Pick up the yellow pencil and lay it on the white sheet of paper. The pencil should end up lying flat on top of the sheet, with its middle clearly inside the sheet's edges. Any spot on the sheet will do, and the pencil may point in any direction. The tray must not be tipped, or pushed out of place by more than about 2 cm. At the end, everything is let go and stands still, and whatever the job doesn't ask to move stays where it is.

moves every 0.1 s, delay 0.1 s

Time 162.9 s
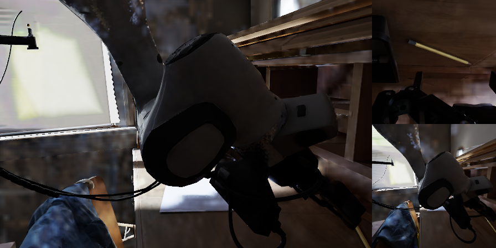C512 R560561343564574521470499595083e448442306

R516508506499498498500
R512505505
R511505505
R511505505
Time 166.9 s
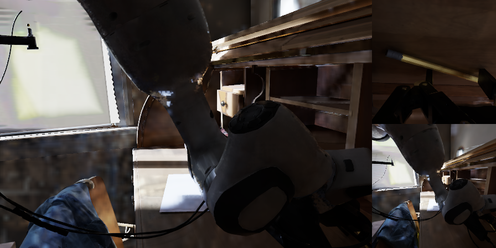C512 R580581350565573521468501595059e462467311

R501502500
R500502500
hold
hold
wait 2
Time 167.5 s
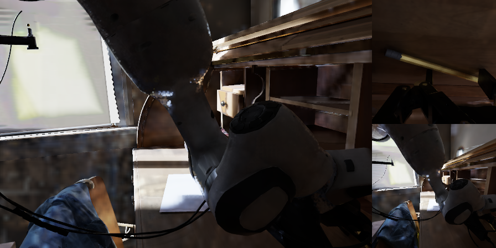C512 R580581350565573521468501595059e462467311

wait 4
R498501499
R497501500
R494501500500499502500
R490501501500498503500
R485501502499497504500
R480501503499495505500
R474501504499492506495
R468501504498489507495
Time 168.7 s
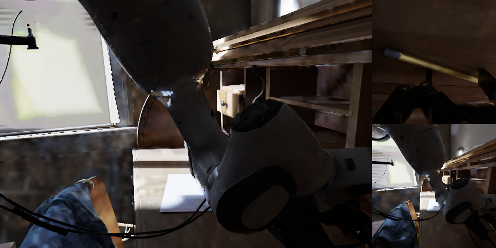C512 R580581351563574522466501594058e462467309

R464500503498485508491
R461501502497483508495
R466501500498487507500
R466501500497487506494
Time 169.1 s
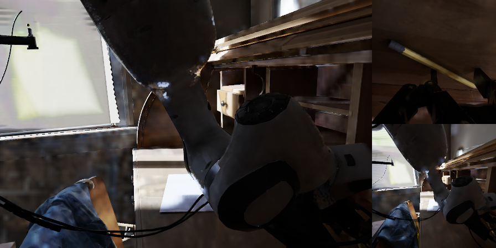C512 R576581353558577528455501589049e462465304

R468500502497487506494
R469501503497488506495
R471501501497489506495
R472501502498490505494
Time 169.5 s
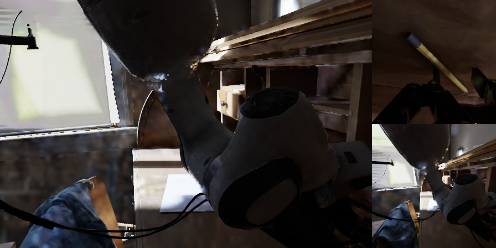C512 R572581353552579532446501584042e462463297

R473501502498491505500
R473501501498492505495
R473501502497492505495
R475501502497493504495
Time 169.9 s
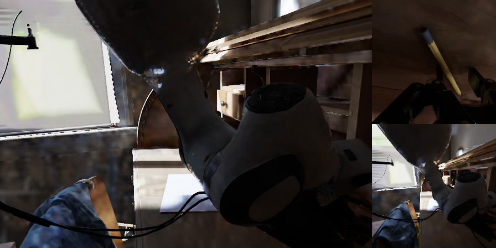C512 R569580355548581535441500581034e462462294

R477501501498494504500
R478501500498496503500
R480501499499497503500
R481501499499497503500
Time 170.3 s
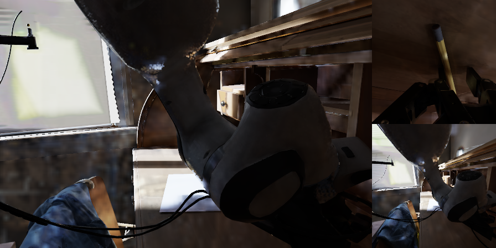C512 R568580355546582535438501579030e462462293

R481501499499497503500
R483501498499498503500
R487501498
R490501498
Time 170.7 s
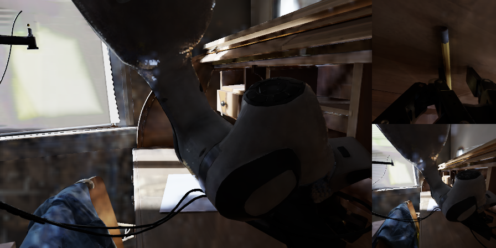C512 R565580355544583536437500578030e461460292

R493500499
R496500499
R497500499
hold
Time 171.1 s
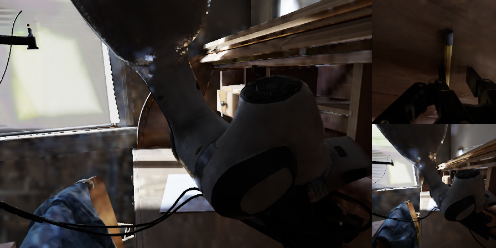C512 R563581355543583535436500577030e460459292

hold
hold
hold
hold
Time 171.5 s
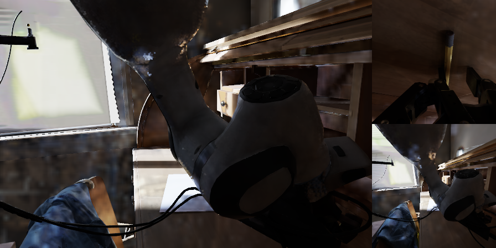C512 R563581355542583535436500577030e460459292

hold
R501500500500500499493
R501500500500500499493
R501500500500500499487
R500501502500500499492
R500501502500500500487
